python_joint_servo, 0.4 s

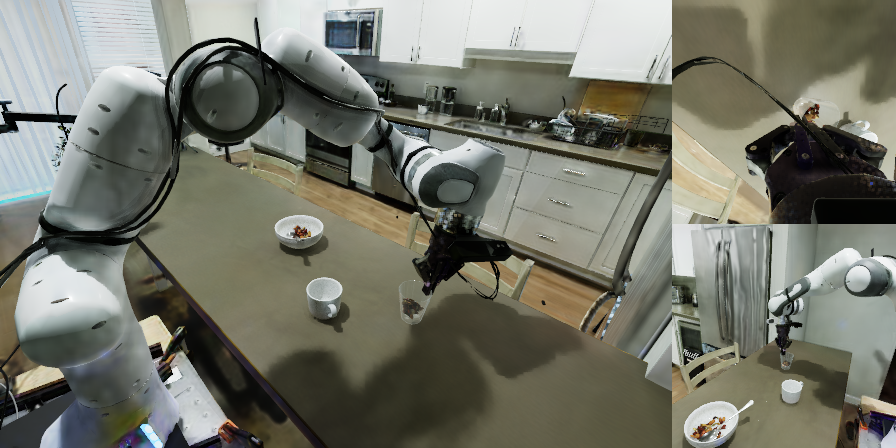R joints -10 30 -15 -96 11 115 -93, 587 -230 114, -14 9 -99, -89 42 16, 5. Camera 6 -500 617, 62 62 -49, 72 -70 2
arm.servo_j([-0.171, 0.516, -0.256, -1.675, 0.197, 2.012, -1.626])
arm.gripper.move(0.005)

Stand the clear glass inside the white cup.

arm.servo_j([-0.071, 0.240, -0.246, -1.928, 0.119, 1.983, -1.486])
arm.gripper.move(0.000)
